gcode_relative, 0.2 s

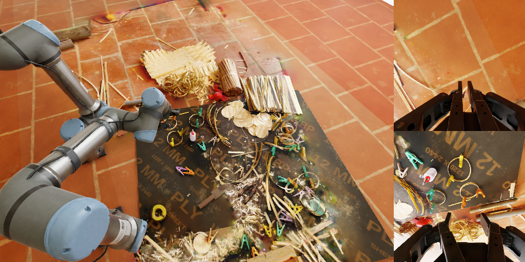R 451 95 226, 22 35 -91, -85 53 0, 56. L -183 812 278, 0 0 -100, -86 50 0, 12. Camera 311 -507 1051, 23 47 -85, 89 -45 0

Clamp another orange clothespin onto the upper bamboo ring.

M2
